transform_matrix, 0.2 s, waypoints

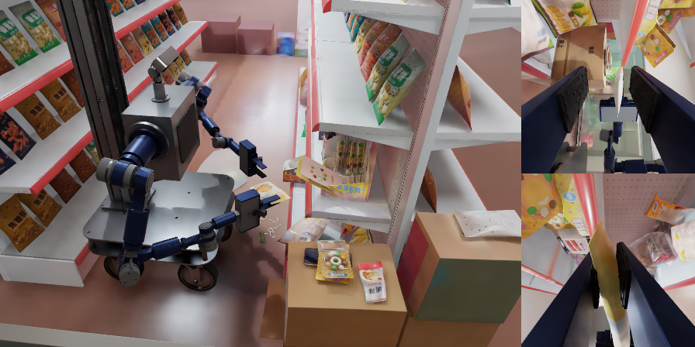R 502 -77 343, 75 66 -1, -2 0 -100, 12. L 417 161 309, 66 -75 -1, 1 -1 100, 40. Head 0 48. Camera 618 -1271 1288, -12 82 -56, 99 15 0
right matrix: 0.660 -0.016 0.751 0.502 -0.751 0.004 0.661 -0.077 -0.013 -1.000 -0.009 0.343; gripper: 0.012
left matrix: 0.747 0.013 0.664 0.417 0.664 -0.005 -0.747 0.161 -0.006 1.000 -0.012 0.309; gripper: 0.040
head: 0.000 0.838

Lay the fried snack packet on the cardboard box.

right matrix: 0.626 -0.024 0.779 0.475 -0.779 -0.013 0.626 -0.143 -0.004 -1.000 -0.027 0.349; gripper: 0.008
left matrix: 0.747 0.013 0.665 0.408 0.665 0.000 -0.747 0.170 -0.010 1.000 -0.009 0.308
head: 0.000 0.840
